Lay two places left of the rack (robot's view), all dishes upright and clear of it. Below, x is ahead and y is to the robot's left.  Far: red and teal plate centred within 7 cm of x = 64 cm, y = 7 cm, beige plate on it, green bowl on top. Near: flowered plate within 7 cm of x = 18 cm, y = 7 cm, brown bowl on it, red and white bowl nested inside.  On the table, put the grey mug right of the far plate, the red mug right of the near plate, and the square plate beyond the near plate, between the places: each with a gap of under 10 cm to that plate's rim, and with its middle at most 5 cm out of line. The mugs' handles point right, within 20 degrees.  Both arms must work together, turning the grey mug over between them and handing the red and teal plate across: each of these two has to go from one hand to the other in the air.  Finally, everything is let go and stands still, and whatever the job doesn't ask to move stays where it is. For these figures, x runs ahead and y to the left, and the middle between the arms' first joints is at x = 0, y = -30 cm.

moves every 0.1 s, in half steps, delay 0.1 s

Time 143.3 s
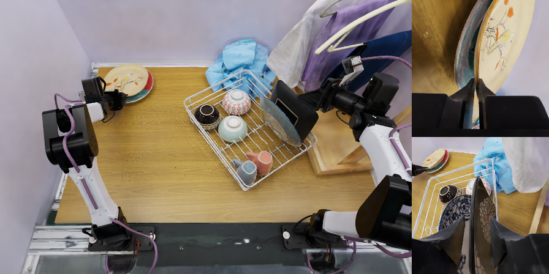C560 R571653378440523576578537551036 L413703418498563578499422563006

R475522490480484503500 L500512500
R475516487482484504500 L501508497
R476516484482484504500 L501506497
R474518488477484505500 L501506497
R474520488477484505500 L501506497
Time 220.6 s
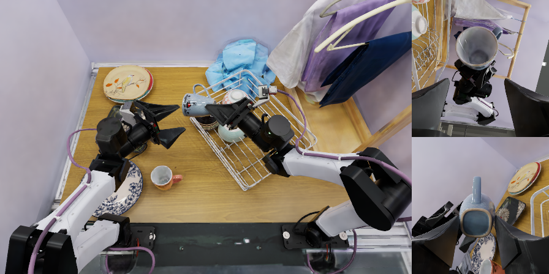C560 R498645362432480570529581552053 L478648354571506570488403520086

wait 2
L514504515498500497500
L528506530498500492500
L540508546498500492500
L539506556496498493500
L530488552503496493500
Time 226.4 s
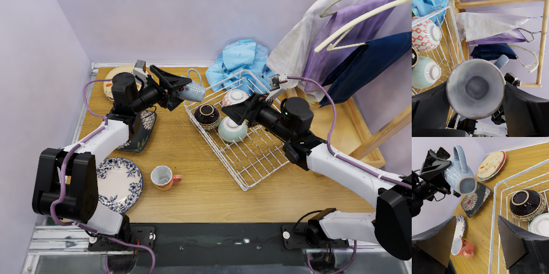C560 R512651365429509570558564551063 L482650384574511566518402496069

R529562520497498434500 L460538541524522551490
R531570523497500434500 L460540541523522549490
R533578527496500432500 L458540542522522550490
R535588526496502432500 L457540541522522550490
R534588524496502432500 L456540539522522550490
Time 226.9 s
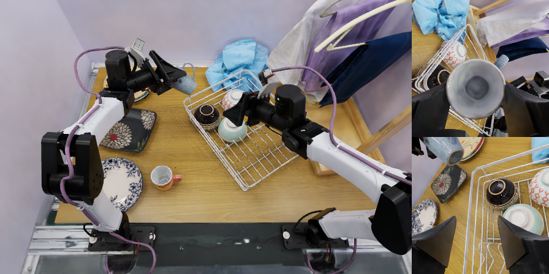C560 R514660367434532568574543552063 L476652396575520563544414475069

R534586524499500433500 L455540537520522548490
R533582522499500433500 L455540537520522548490
R530578522499498433500 L455540537520522548490
R530576522500498434500 L455540537520522548490
R527554516502498450500 L452538537520520548490
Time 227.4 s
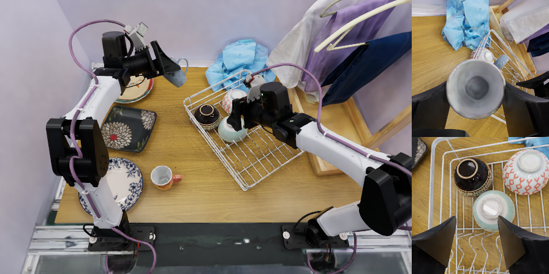C560 R519675371449555566584516551063 L469654408573531561564437455069

R522532510502500466500 L450538538520518548490
R518512506504500479500 L448544541519516550490
R509502506503500486500 L447548544519516550490
R505500504501500490500 L454568547517514546490
R502500503501500490500 L460586546514514541490
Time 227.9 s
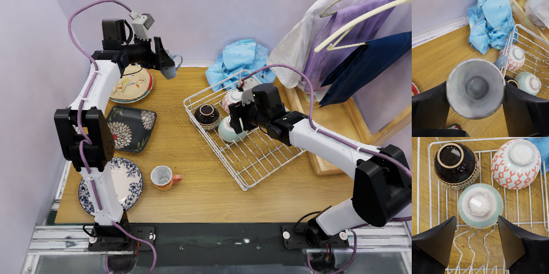C560 R522680373458562566586503552063 L463657420569540560572467439069

R500500504500500493500 L467586534508510532490
R501502502 L475590532507510526490
R503506501 L482586532506508522490
R502504499 L487568529508506516490
L492568533509506515490
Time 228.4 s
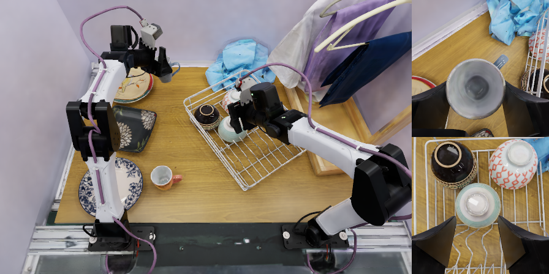C560 R522680373460563567586499552063 L459673427564549559573485433069

L492562533510504513490
L497558533511506510490
L499540524509504506490
L503532520508504505490
L506522517508504505490
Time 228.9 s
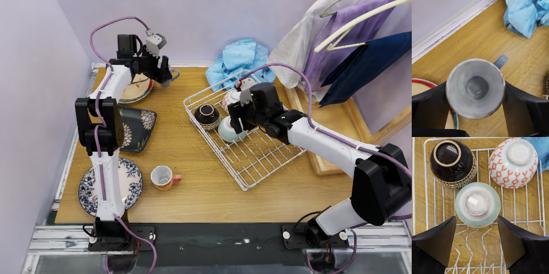C560 R522681373461564566586499552063 L457686433561551560573492432069

L508520516508506505490
L508524514505506504490
L508526509504506502490
L507522507
L504518507
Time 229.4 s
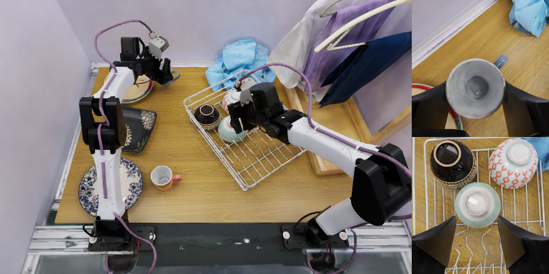C560 R522681373461563566586499552063 L457690436561551561572497431069

L505518509503504501490
L507518507
L506512506
L506508501
L506502499
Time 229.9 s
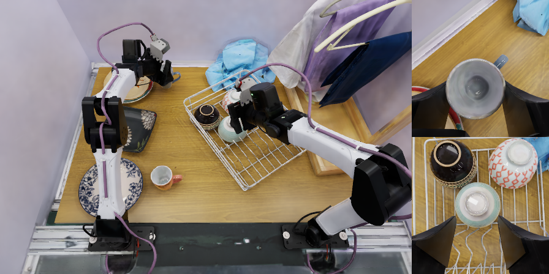C560 R522681373461563566586499552063 L457693437560551561572498431069

L506498499
L506500499
L505500497
L505500497
L505500497
L505500497
L505502497
L502502496
L502502496
L502502496
hold
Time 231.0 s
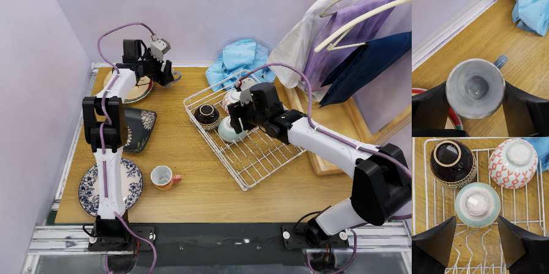C560 R522681373461563566586499552063 L458693437561551561571499430069

hold
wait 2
R490510511 L499516498
R482522520 L499532498
R477534528 L499536498
R477538528 L498538497
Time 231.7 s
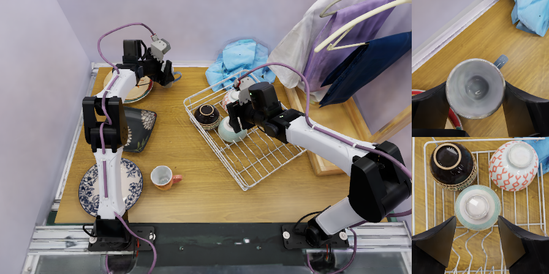C560 R521682375460563566586499552063 L458693438562550561571499430069

R481530526 L498534497
R487514520 L498526497
R491510515 L498526497
R495512508 L498526497
R498516504 L498530497
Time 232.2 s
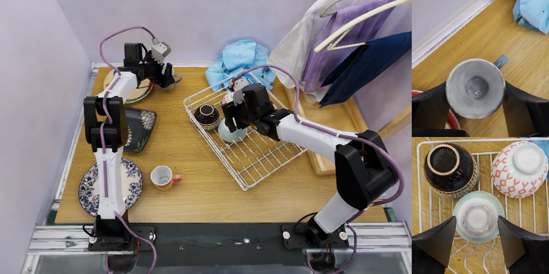C560 R518687378460564566585499552063 L458696438562549561571499429069

R500524500 L499528494
R502530496 L499526494
R505538492 L499522494
R507540489 L500518496
R508538486493498497500 L500518496
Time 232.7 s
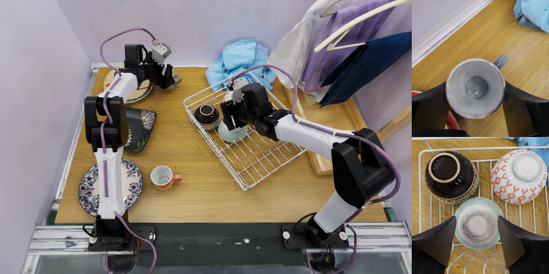C560 R517688380459561568585499552063 L458697438562549561571499429069

R508532486493498497500 L499518494
R508528486493498497500 L499518494
R510526487495500496500 L498514497
R510528487495500496500 L499508498
R509524488495500496500 L499504498
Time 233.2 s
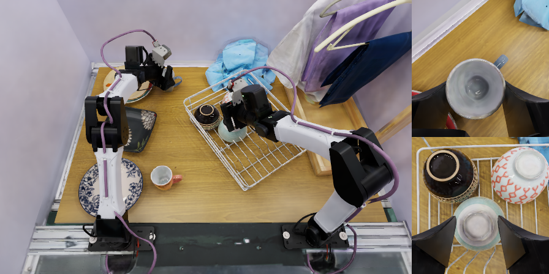C560 R517690380459561568585499552063 L458699437562550561571498429069

R506516491 L499504498
R503506498
L499504498
L497504499
L497504499
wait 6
R500500500500500500460 L499502498498500501519
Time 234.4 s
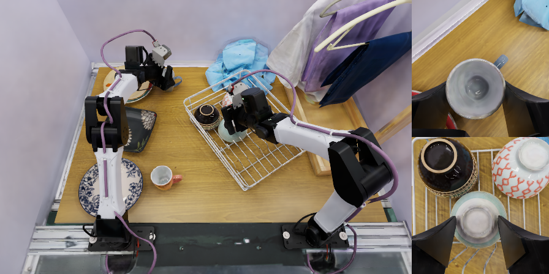C560 R518692379460563567585499552063 L458699437562550561571498429069

R500500500500500500460 L499504498498500501519
R501502497497498499460 L499502498498500501518
R500500493497498499460
R499500491497498499460
R499500491497498499460
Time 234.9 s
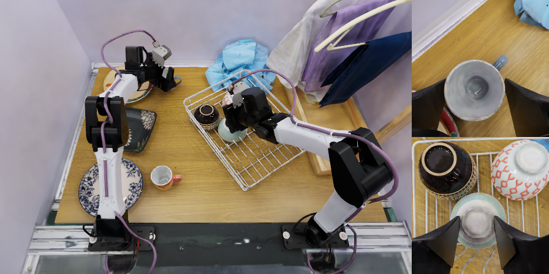C560 R518691379460562568586499552051 L458700437562550561571498429086

R502500492
R503474493 L493470493
R503448493 L486442485
R505412485496498505490 L476402477
R508376479495500510490 L468360471
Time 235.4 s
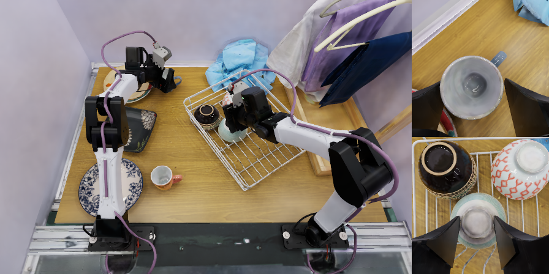C560 R518691379461563567586499552051 L458701435562553558571496429086

R506382480498500513490 L474354481512500500500
R507404484500500512490 L479360492518500498500
R509398480496502521490 L475350482516500495500
R512380474493502530490 L472348466510500494500
R505374474490504541490 L477348444501494483500
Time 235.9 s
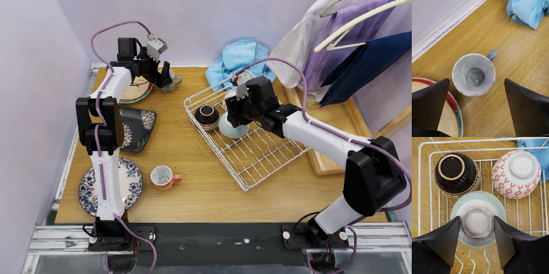C560 R519679377458563565585503552050 L455689432561554558571496429086

R499386475495502538490 L480362456507494484500
R482404483496502540490 L493368446504492476500
R479426492497500537490 L502404447499492475500
R471432499495502545490 L510432433490490464495
R464430506496504554490 L513434426488486458495
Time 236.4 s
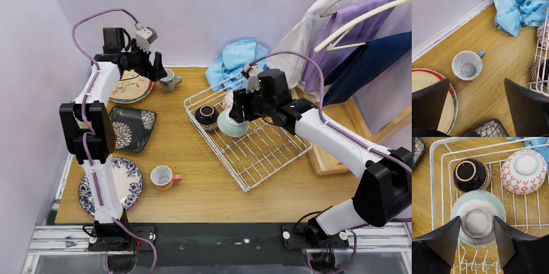C560 R519669373449560562585521549050 L453672423564549559572489432085

R457428510497506560490 L516422420490482450490
R450430510499506567490 L520404422494480448494
R448432511497506568490 L523394427497478445490
R449428513498506569490 L523394430499478444494
R448422518499504571490 L521404428496478444490
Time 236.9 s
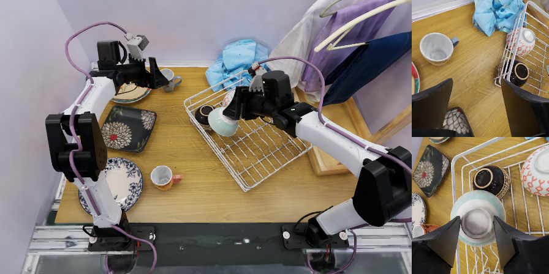C560 R513667373438550560578548541050 L457668407569541560573461444073

R448424518499504571490 L523410427494480445494
R450430519499504571490 L523410427494480445490
R451432516498504569490 L522410425494480445494
R451428516498504569490 L524412424493480443490
R450422514499504571490 L523414423493478443494
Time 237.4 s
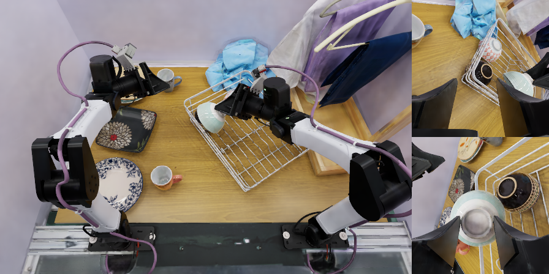C560 R506665375428532562560574531050 L461660393570527566564435459060

R449418513502504572490 L524416424493478443490
R449418508502504572490 L526420423491478444493
R449418505503502569490 L525422430494478448490
R458416507504504563490 L520430441494480452494
R469416507507504557490 L513438452495480458500
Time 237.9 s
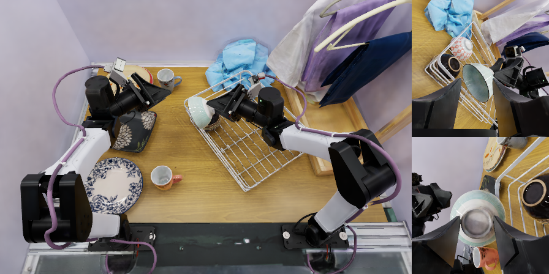C560 R498663377424513563534591522050 L466651378568513572546416472046

R481420507508504544490 L505452471498484471500
R486424504510504539490 L502460477499486475494
R488430503509504534490 L501466478501486478494
R487438501507504531490 L501470476501488478495
R487448501506504529490 L503470475503488482500
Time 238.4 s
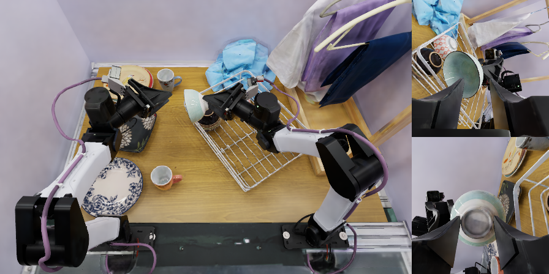C560 R495658378424500565517597520050 L468646371565507575533408479040

R489450502507504526490 L502466480504490483500
R491450501507504526490 L500470481504490483500
R491450501507502524490 L500472481502490485500
R493448500507502524490 L500476481502490485500
R493448500510502520490 L499476487504492488500
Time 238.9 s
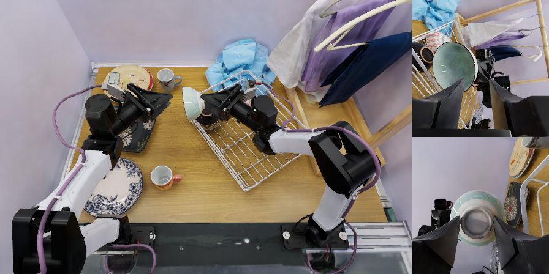C560 R493658379425495566509598517050 L469644368564504577527405483039

R496450500510502517490 L496480490505492492500
R497450499511502514490 L495482496506492494500
R497452499511502514490 L495484496507494496500
R497452499510502513490 L497484495507494496500
R499456498509500511490 L496484493507496496500
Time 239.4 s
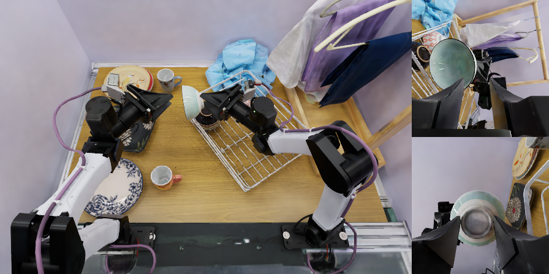C560 R493657379426492567506598518050 L470643367562503578525405484039

R499466498508500509490 L497484495507496496500
R500472500506500506490 L498486497505498497500
R501478502505500504490 L498492501
R499484503
R498486501
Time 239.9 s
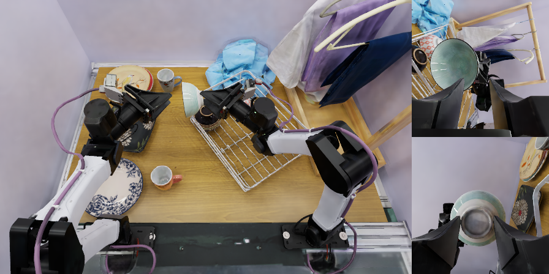C560 R493653379427488567502598520050 L469641367561499579523405481039

R498488501
R500492500
R500496500
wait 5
L514502515498508504500
L528500530500516507500
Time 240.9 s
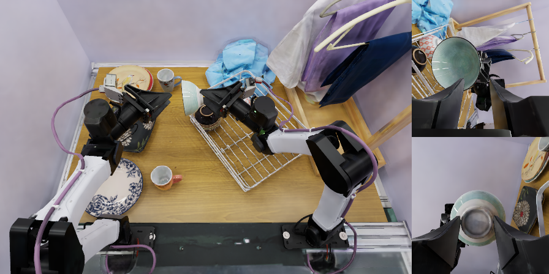C560 R493652379427487567501598521050 L469641367561499579523405481039

L540496546500516507500
L545486547504514507500
L541480536508508505500
L537480522509504504500
L531480516509502504500
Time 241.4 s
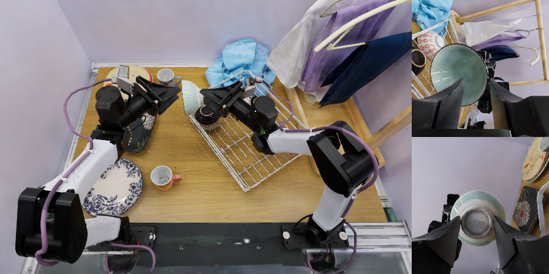C560 R493652379427487567501598521050 L476644373566504575524404484039

L529480513511500503500
L518476515511498503500
L516478514510496501500
L514478515510496501500
L516476514510498501500
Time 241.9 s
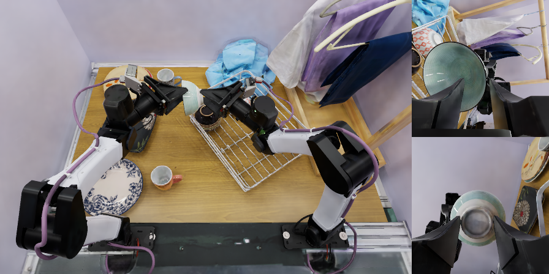C560 R493652379427487567502598521050 L480644374567505574524404484039

L518478515510498501500
L517476513510498501500
L513476513510498501500
L507474512510498501500
L503474512510498501500
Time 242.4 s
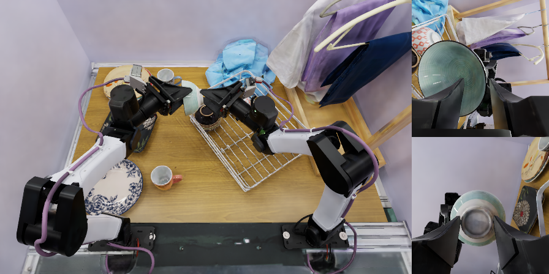C560 R493652379427487567502598521050 L483645374567505574524404484039

L502474511510498501500
L502474511510498501500
L502474511510498501500
L502478508510500501500
L502488503507500500500
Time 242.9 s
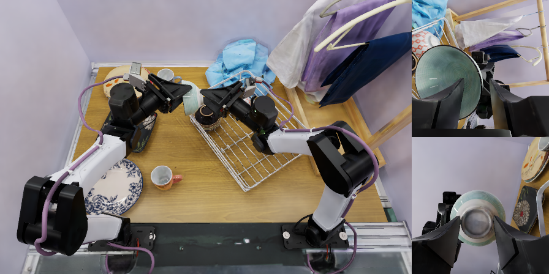C560 R493652379427487567502598521050 L483642375567503575524405482039

hold
hold
hold
L500504500
L500504500
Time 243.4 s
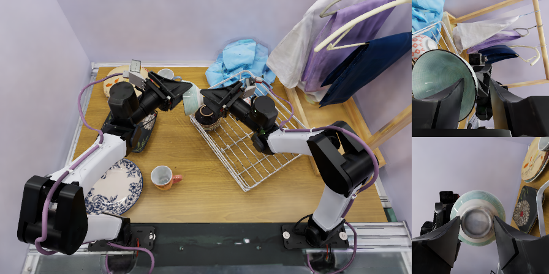C560 R493652379427487567502598521050 L484641376567501575524405479039

L500506500
L500504500
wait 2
L499504498498500501461
L499504498498500501461
L499502498498500501475
hold
L501502497498500501495
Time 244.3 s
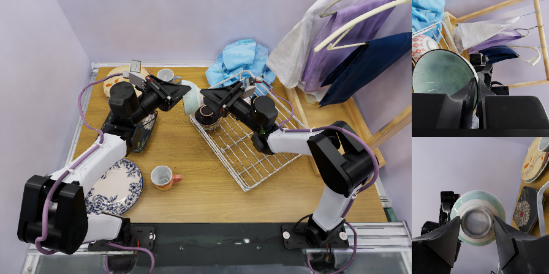C560 R493652379427487567501598521050 L484641376566501575525405480006

L501502497498500501495
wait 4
R500500500500500500521
R500500500500500500521
R500500500500500500520
R500504500 L498490501
R502506499 L498484501505500497495
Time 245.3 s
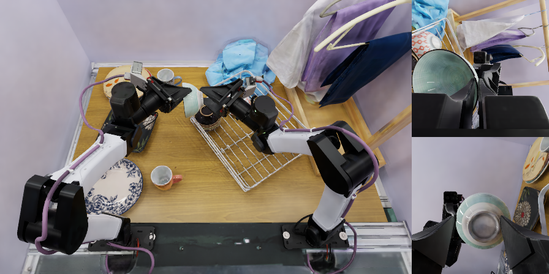C560 R493651379427486567501598522070 L484644376566505575526405483006

R502506499 L498484501505500497495
R502506499 L498486501505500497495
R530506503500500496500 L498486501505500497495
R560506505500500493500 L498486501505500497495
R583508505499498491500 L498486501505500497495
R569518505504496476500 L477498519504502514495
R532538502506490461500 L453506538504502530495
R496560498507486446500 L435514552504506545495
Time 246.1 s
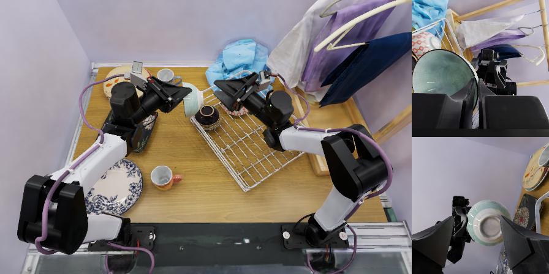C560 R504646382428483568503596527070 L483643376567505574528406481006

R483566499507484439500 L426528562502506553495
R485560502510486435494 L431552556495510560495
R490556504511486434494 L436570549489512563495
R496558505511486434493 L436574544487514562495
R496564505511488434500 L430572543488514561495
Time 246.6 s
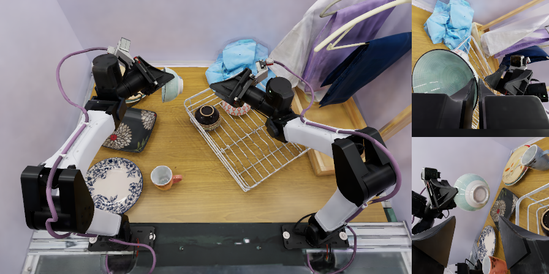C560 R501648382421499562528589537064 L469643389562520576554419476006

R498572504508488434500 L427568542488512561495
R498572501508488434500 L428568540488512561495
R500572500508488434500 L427566538488512561495
R497576499510486433500 L424566540488512561495
R496588498507488432500 L417566541489510563495
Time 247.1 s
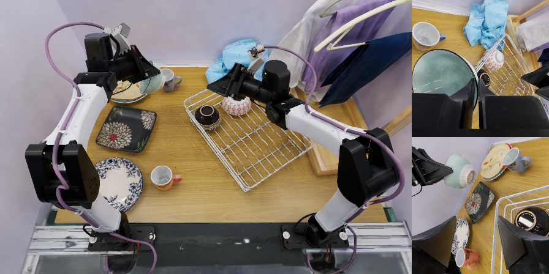C560 R500650385421517559551571549062 L457649400555540573577442474006

R497598499506488430500 L413566542489508563495
R500614504505490429500 L412566540488508564495
R501626506504490427500 L412564540487506562495
R504632507504490427500 L412562540487506562495
R505630504505490429500 L411562538487506562495
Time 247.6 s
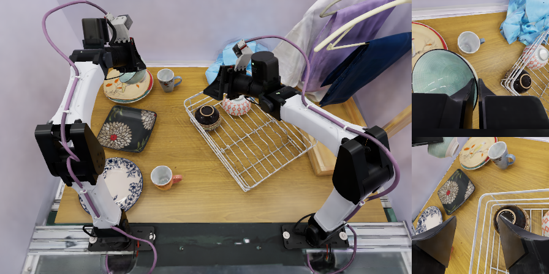C560 R498656386426534557567545559062 L443655412540557572592472471006

R507624503506490433500 L414570539487506559495
R509618504507490435500 L419578540488506557495
R511602503503492444500 L434574531489504547495
R511598503504492446500 L446582531489504540495
R511594503504492446500 L458584535490504534495
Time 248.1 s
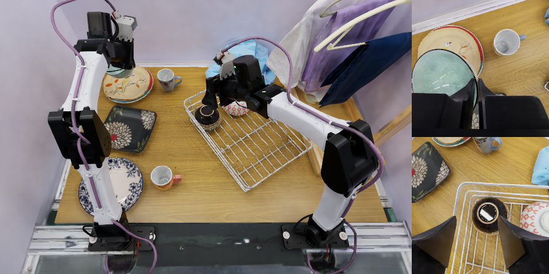C560 R497668387436550558574519565062 L431664421522567571595501469006

R510590501503492451500 L465574535493504530495
R508580498499494461500 L474576542495504526495
R511570495494496471500 L480572540498502523495
R513558494494498478500 L486564542500502519495
R510552494492498484500 L492544533501502513495
